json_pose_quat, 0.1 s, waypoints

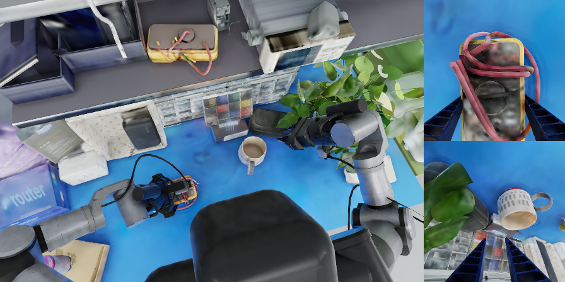R 394 -309 167, 36 30 -88, -64 77 1, 32. L 330 110 30, 19 -39 -90, -98 -8 -17, 86. Camera 88 27 1021, 38 -10 -92, -26 -97 0
{"right": {"position": [0.394, -0.309, 0.167], "rotation": [0.226, -0.329, 0.913, 0.085], "gripper": 0.032}, "left": {"position": [0.330, 0.110, 0.030], "rotation": [0.078, 0.704, -0.674, 0.211], "gripper": 0.086}}

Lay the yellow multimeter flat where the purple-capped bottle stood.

{"right": {"rotation": [0.229, -0.329, 0.912, 0.083]}, "left": {"position": [0.328, 0.110, 0.028], "rotation": [0.078, 0.703, -0.676, 0.207], "gripper": 0.065}}
